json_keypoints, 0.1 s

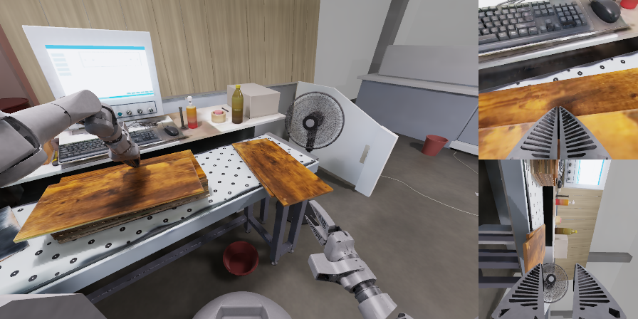R 239 -231 123, 98 19 4, -4 1 100, 59. L 512 477 136, 53 14 -84, 28 -96 1, 0. Base. Camera -224 23 615, 85 -1 -52, -1 -100 0
{"right": {"points": [121.1, -253.8, 117.9, 240.4, -231.2, 82.9, 237.1, -230.2, 162.2]}, "left": {"points": [448.6, 459.6, 236.6, 514.5, 467.2, 136.2, 509.0, 486.4, 135.9]}, "base": [0.0, 0.0, 0.000]}

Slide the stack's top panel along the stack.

{"right": {"points": [121.2, -253.8, 117.8, 240.5, -231.2, 82.2, 237.3, -230.2, 162.3]}, "left": {"points": [447.0, 460.1, 233.7, 511.7, 467.7, 132.4, 506.0, 487.2, 132.3]}, "base": [-0.9, -0.5, 0.000]}
